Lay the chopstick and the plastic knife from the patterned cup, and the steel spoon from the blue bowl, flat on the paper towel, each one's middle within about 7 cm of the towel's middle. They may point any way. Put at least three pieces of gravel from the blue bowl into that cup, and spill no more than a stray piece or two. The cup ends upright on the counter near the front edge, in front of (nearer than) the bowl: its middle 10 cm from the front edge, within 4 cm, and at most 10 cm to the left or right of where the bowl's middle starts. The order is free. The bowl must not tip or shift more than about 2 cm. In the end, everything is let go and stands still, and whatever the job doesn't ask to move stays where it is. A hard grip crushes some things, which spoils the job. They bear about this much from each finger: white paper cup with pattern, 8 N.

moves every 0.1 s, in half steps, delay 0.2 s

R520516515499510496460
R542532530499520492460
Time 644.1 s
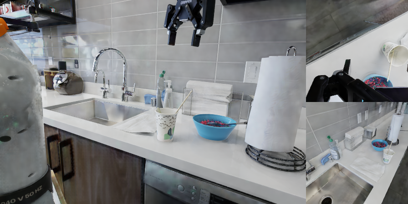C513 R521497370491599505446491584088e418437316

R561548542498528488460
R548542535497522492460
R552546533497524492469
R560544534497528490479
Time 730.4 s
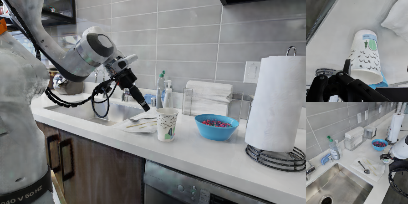C513 R500553416561579497490512599088e392447341

R520518505510518457500
R517510510509514461500
R514498518508506473500
R509494523509502477500
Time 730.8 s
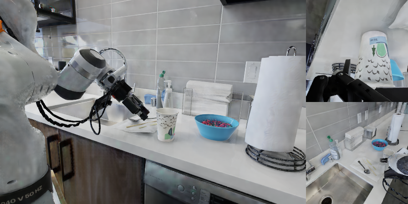C513 R502560412576564487509508599088e379459351

R506496527509502481500
R502502529509504481500
R502506529509506481500
R501506526507506481500
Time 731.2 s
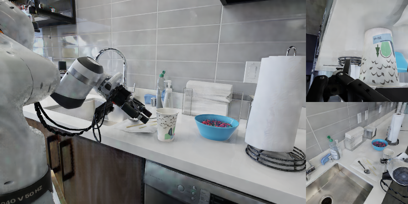C513 R504561412581556485515505599088e374467356

R501500524506504485500
R499494526503500490500
R497490526503496494500
R493490525
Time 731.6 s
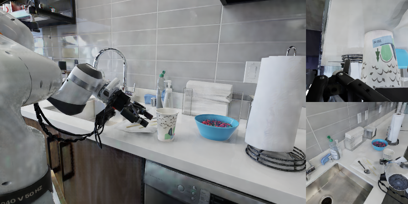C513 R504563412584551482520502598088e371472359

R491492525
R491492525
R491494523
R494494515
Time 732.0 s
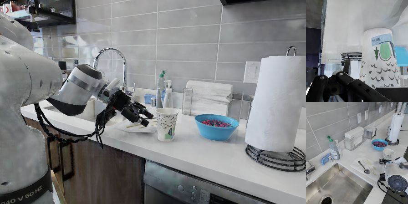C513 R505562413585550483520501598088e370473359

R495496507
R498498502
hold
hold
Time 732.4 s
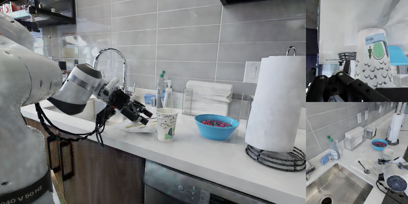C513 R504562415585550484518500598088e370474359

hold
hold
hold
R501500496
R501500496
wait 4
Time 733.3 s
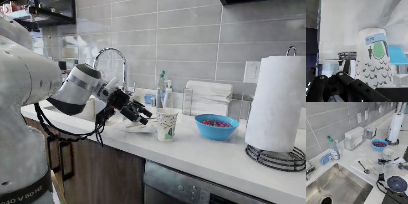C513 R504562415585550484518500598088e370474359

hold
R527510497
R545520494
R562526492
R553526493
R551522497
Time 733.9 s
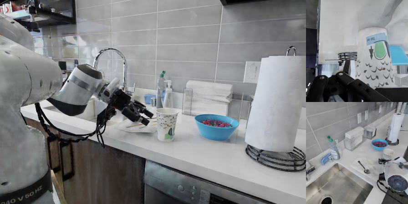C513 R506562414585550485518500598088e370474361

R544516500
R540514503
R536512505
R531512506
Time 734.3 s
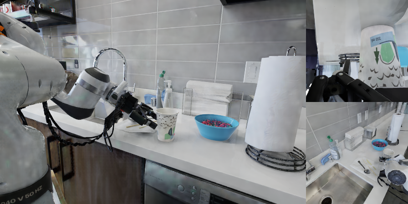C513 R513564412585550484519499598088e373476368

R529512508
R527512508
R527512510
R527512510
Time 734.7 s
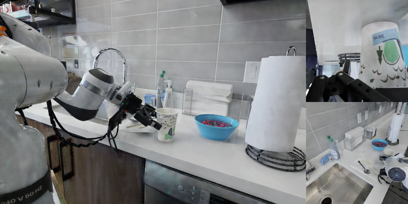C513 R517565411585550484519499598088e375477371

R521512511
R515512512
R511510511
R508510513
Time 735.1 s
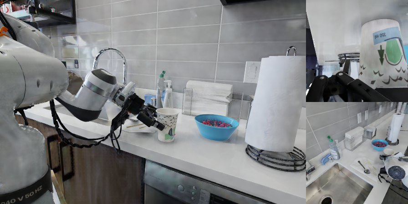C513 R519565410585550484519499598088e376478374

R508510513
R508510513
R509510509
R507506507
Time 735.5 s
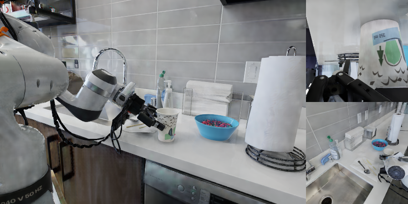C513 R519565411585550484518499598088e376478374

R504504503
hold
hold
hold
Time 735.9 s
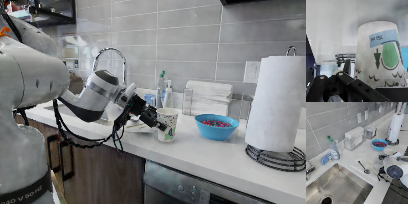C513 R521566412585550484518501598088e377479376

hold
hold
hold
hold
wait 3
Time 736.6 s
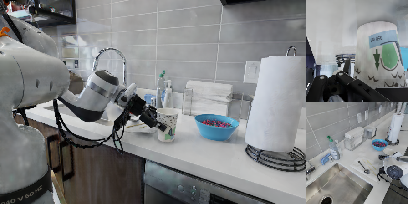C513 R521566412585550484518500598088e378479377

hold
R498498498500500500492
R501498496500502500492
R501484496500502500494
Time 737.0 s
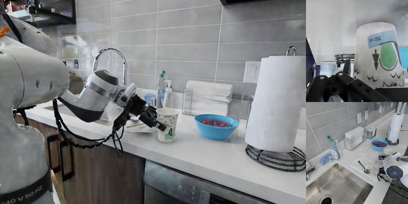C513 R520566413585550485517500598088e377479376

R501470496
R501452496
R499442496
R497440492
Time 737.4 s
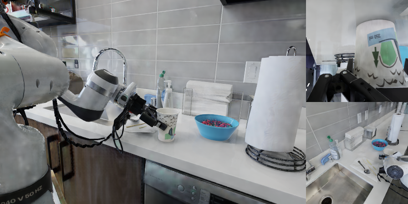C513 R521564413586549486517498598081e377478375

R495444491496502503500
R495458489495502505500
R495472489495502507500
R495488489495502507500
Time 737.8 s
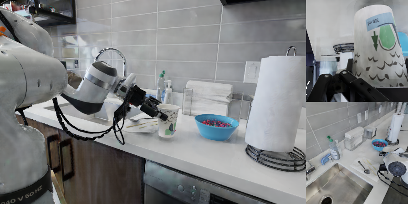C513 R521554414587547486517497599081e375476371

R498498488495502509500
R497504490495502509500
R497504490495502507500
R497504492495502507500
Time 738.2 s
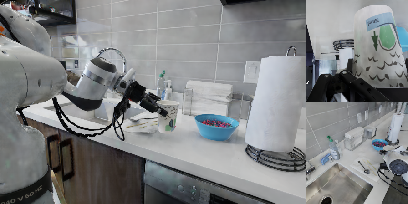C513 R521552413587547487517497599081e374475369

R497504492495502507500
R497504494495502507500
R497504496497502506500
R496504499
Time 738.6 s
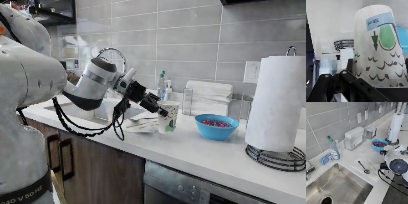C513 R521552412586548485517499599081e375474369

hold
hold
R501496504
R504496503
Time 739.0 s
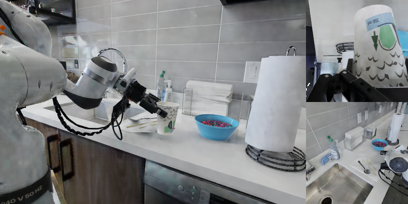C513 R520553412585551484518500598081e376472368

R504496503
R504496503
R504496501
R504496501
R504496499
R504496499
R527494479500506498500
R548492460500510498500
R554492455500510498500
R567496448500512500500
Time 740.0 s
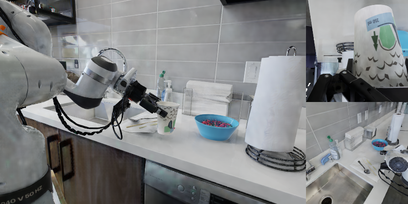C513 R521553411585550483519500598081e377472369

R573500449500510500500
R566502462502506500500
R569510467502506500500
R568516471502506500500
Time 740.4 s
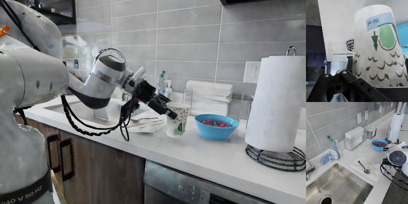C513 R530552402583550476527501596081e381472375

R561522478502506500500
R546536488502504500500
R533542496502504500500
R520546503
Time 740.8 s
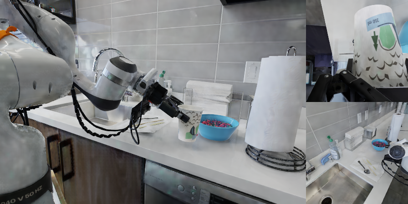C513 R539553396582550471533501594081e388473383

R513538508504502497500
R509534509504500497500
R507528509504500497500
R505528509504498497500
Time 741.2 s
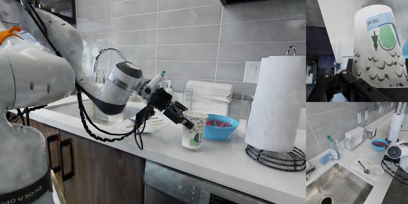C513 R542558395580551468535503594081e392474388

R505526509506498497500
R505528509507498495500
R505526507507498495500
R507522507506498497500
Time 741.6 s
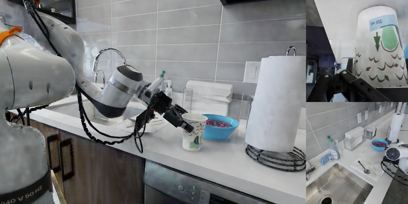C513 R542561395580550468535504593081e393476389

R507516507506498497500
R507512509508498497500
R505510509508498497500
R505510509508498497500
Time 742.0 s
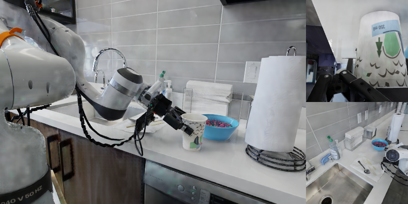C513 R542563395580550467535504593081e393478391

R503510508508498497500
R503508504506500497500
R502506500
hold
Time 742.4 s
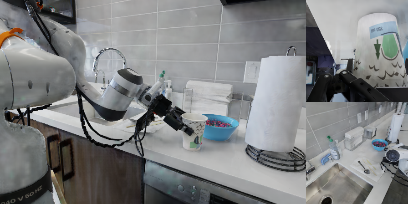C513 R543564396581550469535501594081e393478391

hold
R500500500500500500508
R498500500500500502508
R481500506500500502506
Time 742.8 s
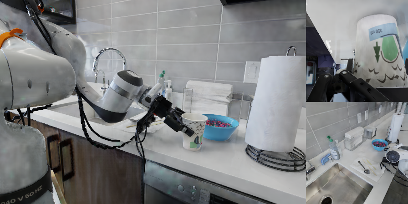C513 R543564396581550470535500594082e393480392

R464500513
R435496522501500504500
R412494527501500506500
R411494520501502508500
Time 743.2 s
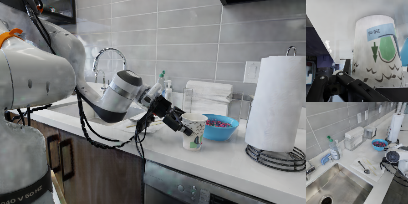C513 R541564398582549471534499594088e391480390

R409462516502504514500
R414434509504506519500
R429418503503506523500
R440420496503504527500
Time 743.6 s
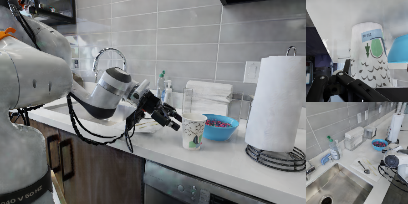C513 R531558404583549472533497594088e383476380

R455448488501502526500
R466472483499502522500
R476496481496502518500
R483508480494504515500
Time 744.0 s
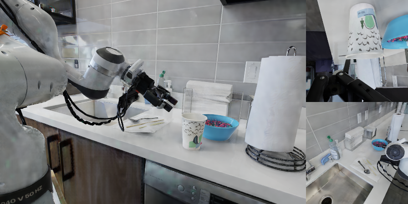C513 R525545406580554474533496594088e379468369

R485512480494502513500
R486512482494502511500
R486512482494502511500
R486512484494502511500
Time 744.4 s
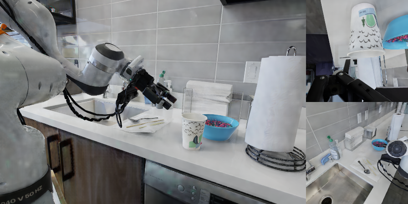C513 R525544405579556474534496594088e380466366

R487510488497502510500
R489508492497500508500
R494506497
hold
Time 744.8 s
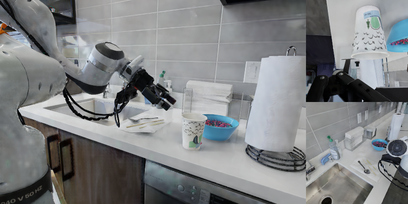C513 R523545404577558472535499594088e380464365

hold
R502496498
R502494498
R502494498
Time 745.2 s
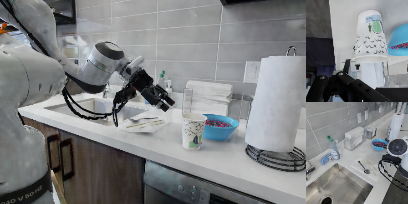C513 R522546403575560472534501594088e381463364

R502494498
R502496500
R502496500
R502496500
R502496500
R502496500
R502496500
R502496500
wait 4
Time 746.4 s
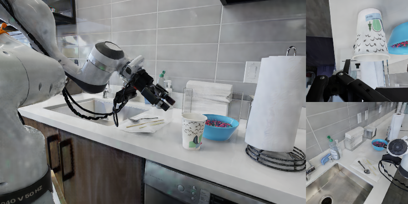C513 R523545403576559472534500594088e381463364

hold
hold
hold
hold
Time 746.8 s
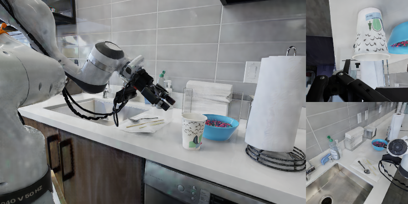C513 R523545403576559472534501594088e381463364

done
